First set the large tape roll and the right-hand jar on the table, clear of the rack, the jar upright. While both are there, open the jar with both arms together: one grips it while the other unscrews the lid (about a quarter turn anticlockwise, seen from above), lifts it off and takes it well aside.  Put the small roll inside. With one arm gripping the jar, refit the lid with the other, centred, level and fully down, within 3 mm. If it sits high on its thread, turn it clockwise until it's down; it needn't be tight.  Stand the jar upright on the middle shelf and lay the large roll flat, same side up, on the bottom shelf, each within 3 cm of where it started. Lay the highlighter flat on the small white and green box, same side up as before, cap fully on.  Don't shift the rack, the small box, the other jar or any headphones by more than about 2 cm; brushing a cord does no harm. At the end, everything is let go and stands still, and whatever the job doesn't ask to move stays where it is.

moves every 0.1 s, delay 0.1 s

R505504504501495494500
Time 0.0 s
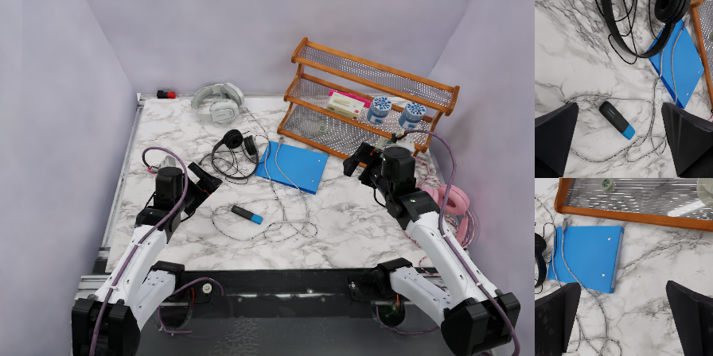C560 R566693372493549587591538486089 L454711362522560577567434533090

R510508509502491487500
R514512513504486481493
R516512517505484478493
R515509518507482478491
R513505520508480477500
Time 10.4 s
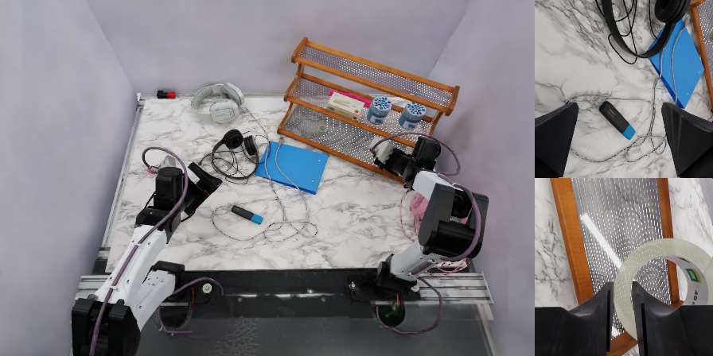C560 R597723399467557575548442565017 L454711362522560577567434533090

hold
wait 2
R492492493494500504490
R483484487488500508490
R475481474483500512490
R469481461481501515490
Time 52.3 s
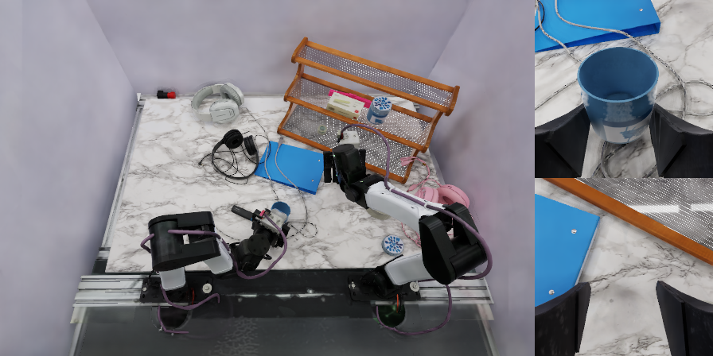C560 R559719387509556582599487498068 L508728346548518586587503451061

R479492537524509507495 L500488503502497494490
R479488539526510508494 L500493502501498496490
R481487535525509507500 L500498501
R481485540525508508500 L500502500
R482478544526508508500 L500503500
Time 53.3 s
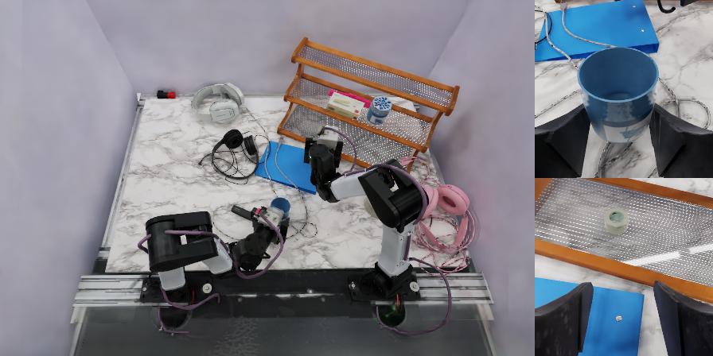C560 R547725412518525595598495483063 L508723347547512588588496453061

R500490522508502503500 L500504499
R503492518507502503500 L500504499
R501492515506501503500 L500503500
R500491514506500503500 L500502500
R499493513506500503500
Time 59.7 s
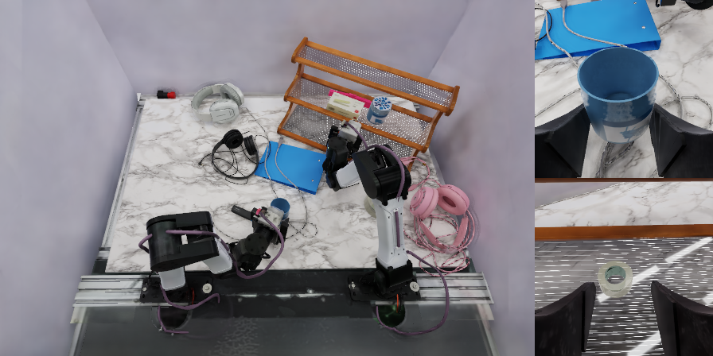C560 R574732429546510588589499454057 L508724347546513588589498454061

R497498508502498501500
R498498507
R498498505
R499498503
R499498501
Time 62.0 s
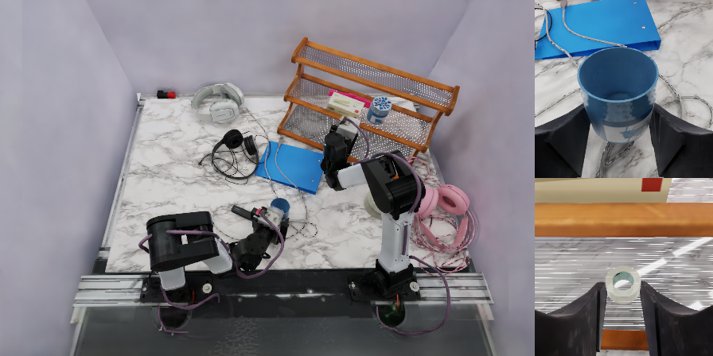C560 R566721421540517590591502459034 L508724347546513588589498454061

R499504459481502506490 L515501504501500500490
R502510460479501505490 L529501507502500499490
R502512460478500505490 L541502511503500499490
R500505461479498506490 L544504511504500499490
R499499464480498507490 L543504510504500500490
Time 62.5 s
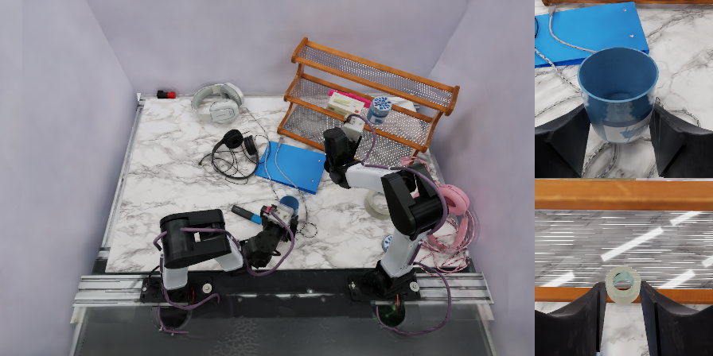C560 R566719410539538584591500459034 L517725350547511588588496453061

R499495467481498507490 L542503510504500500490
R498494468481498508490 L543502510504500500490
R500495466480498508490 L542502510505499500490
R502496465480499507490 L541505510504499501490
R503495464480499507490 L540507510504499502490
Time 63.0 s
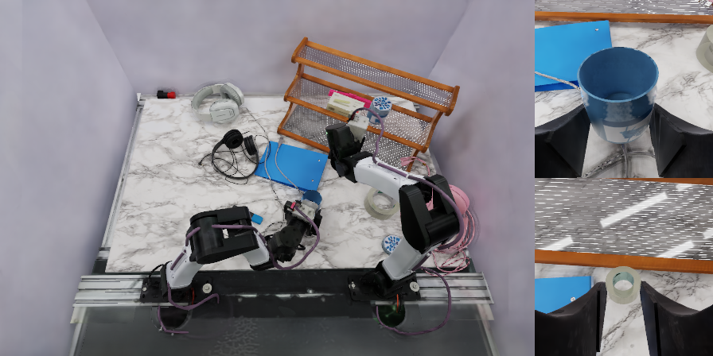C560 R564717401531557576593499463034 L535725355547505588588494453061

R502494463480499507490 L540507510504499502490
R502493463481499507490 L540508509504499503490
R503492463481499507490 L540511509504499504490
R503491462481499507490 L540513509503499505490
R503491462481499507490 L540513508503499505490
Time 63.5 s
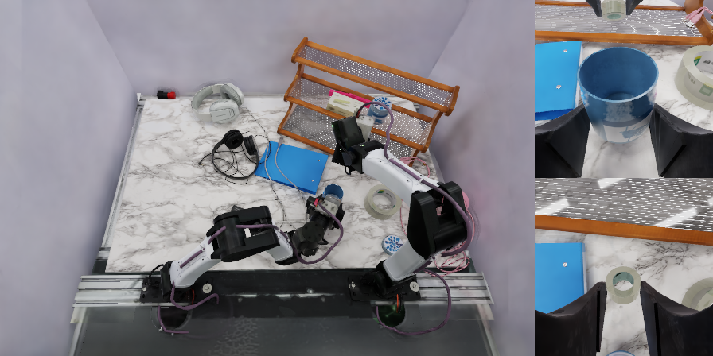C560 R564715392524575562594498466034 L554724361547497588588493453061

R502489458478499508490 L536522511502499506490
R502488454476498509490 L531532515502499506490
R502490461481499507490 L518532511501499507490
R502491457479499507490 L508533505500500508490
R501492454477498507490 L499527503500499507490
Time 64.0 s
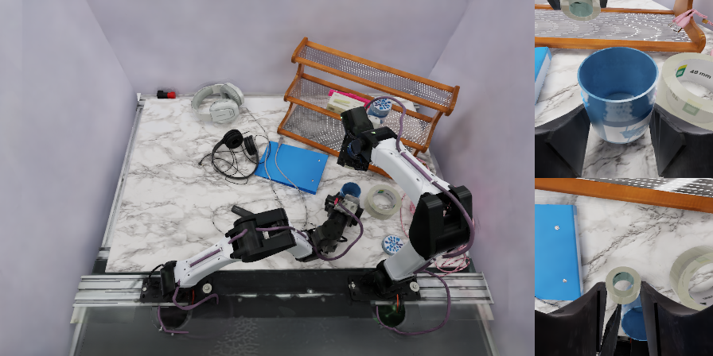C560 R565711383515587547595500468034 L566730364547495588588494453061

R501491461481499506490 L500516503500499504490
R502498462481498506490 L500512502
R502507461481498505490 L500508501
R502510463481498504490 L500506501
R501512471485498502490 L500506501
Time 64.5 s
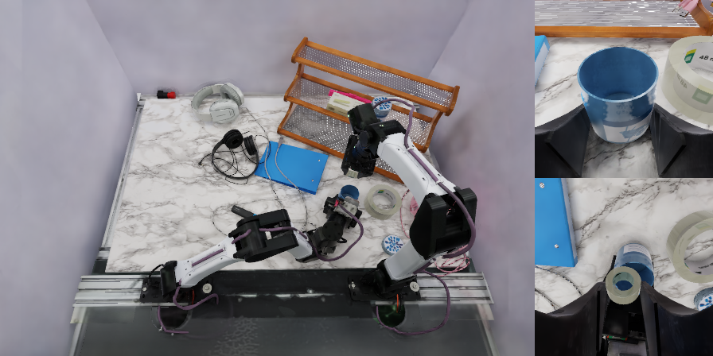C560 R565709374507595531595503469034 L565734365547497588588496453061

R501514478489498501490 L500506501
R501516482491498500490 L499506501
R503517483492498499490 L499506501
R503518485493499498490 L499504501
R503518487494499498490 L499502501
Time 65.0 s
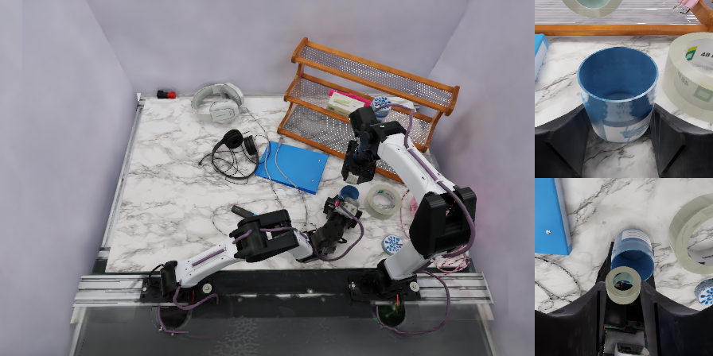C560 R564711371504597525595504470034 L566735365547497588588497453061

R503518489495499498490
R503515489495499498490
R503512489495499498490
R503509489495499498490
R503509488495499498490
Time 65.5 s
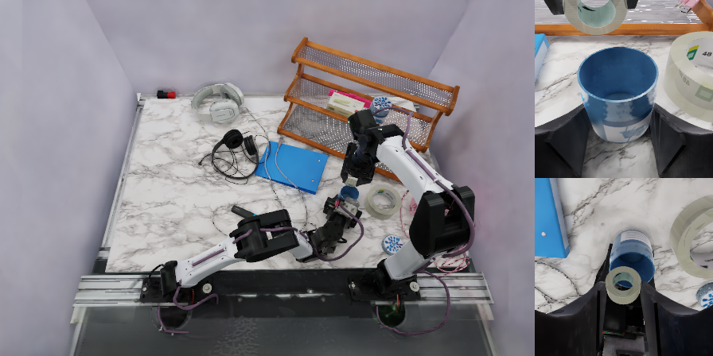C560 R564714371504597525595504470034 L565735365547498588588498453061

R503509488494499498490
R503508489495499498490
R502505492496500499490
R502503492497500499490
R501501494
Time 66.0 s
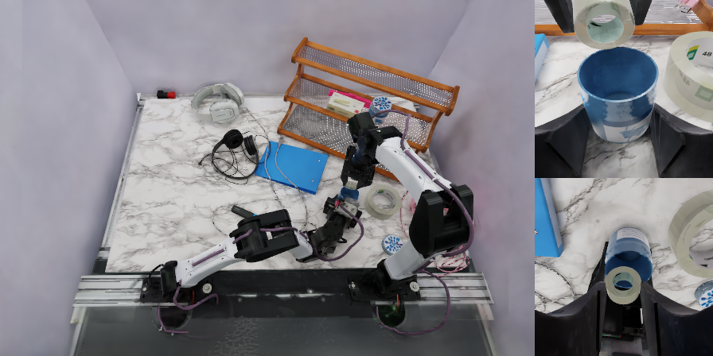C560 R565716369505597522596502471034 L565735365547498588588498453061

R501500496
hold
hold
hold
hold
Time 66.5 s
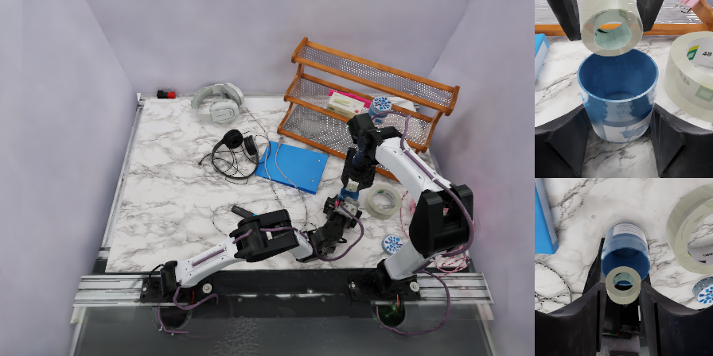C560 R565716367505598520596501471034 L565735365547498588588498453061

hold
R501508500
R502515499
R502516500
R501513505504501501490
R499510510506500501490
R499509510506500501490
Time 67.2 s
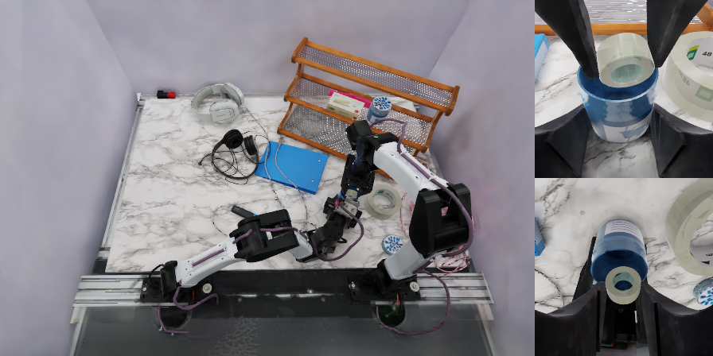C560 R566722364506598517596499471034 L565735365547498588588498453061

R499505510505501501490
R500504511505501501490
R500505508504501501490
R500508507503500500490
R500508507503500500490
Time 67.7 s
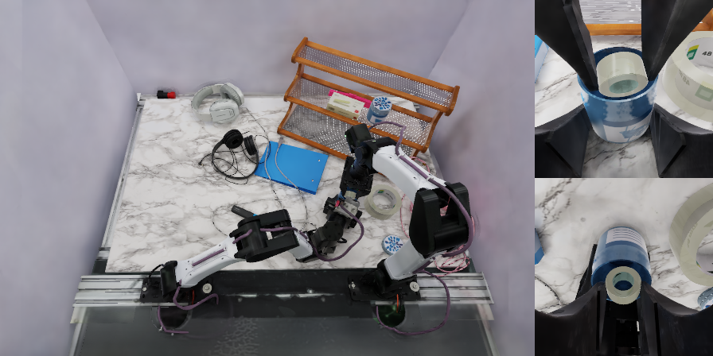C560 R566725365506598519596500471034 L565735365547498588588498453061

R500507507
R501505507
R501503506
R501503506
R501503505
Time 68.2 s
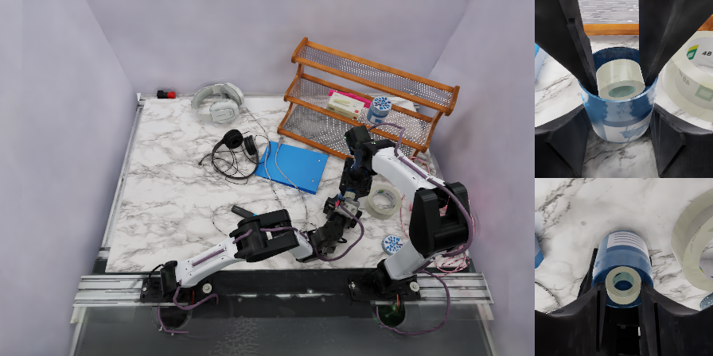C560 R565727366505598520596501471034 L565735365547498588588498453061

R501503505
R501502505
R501501504
R501500503
R501499502
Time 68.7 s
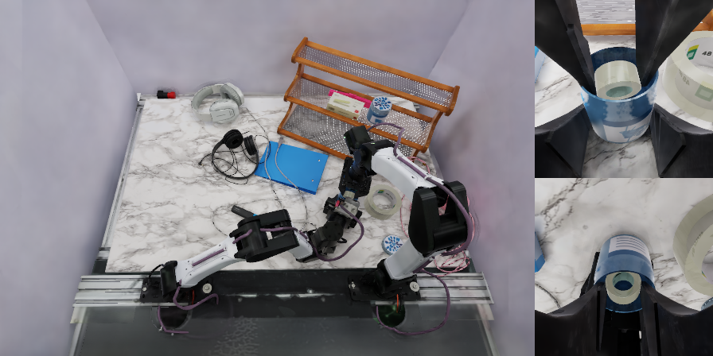C560 R565728367505598521596501471034 L565735365547498588588498453061

hold
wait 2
R500499501500501500514
R500499501500501500506
R500499500500500501506
hold
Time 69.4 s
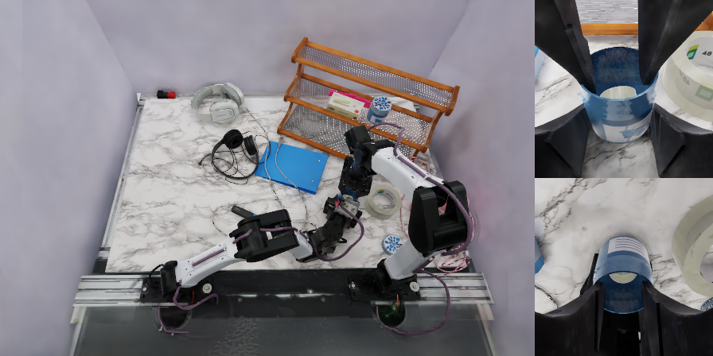C560 R566728367506598521596501471036 L565735365547498588588498453061

hold
hold
hold
hold
hold
hold
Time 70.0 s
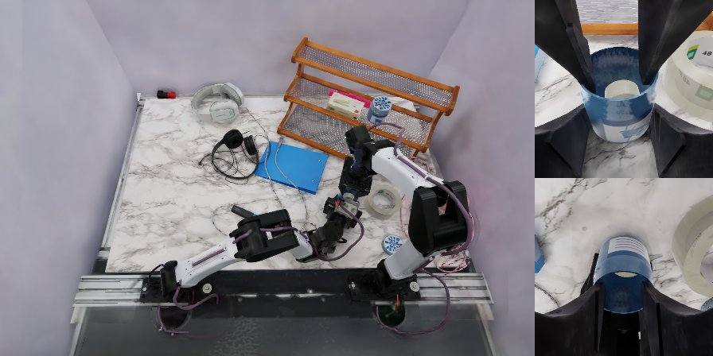C560 R566728367505598521596501471036 L565735365547498588588498453061

hold
hold
R500492501501500500493
R500484501501500499493
R507468501500499499500
R512453500499498500500
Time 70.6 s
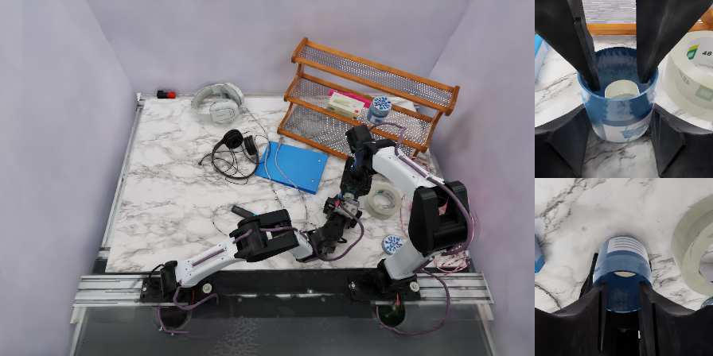C560 R566726367505598521595501470031 L565735365547498588588498453061

R525462490497495500516
R533478477495492500516
R537494465492489500513
R524501468492489500500
R520504466492488501513
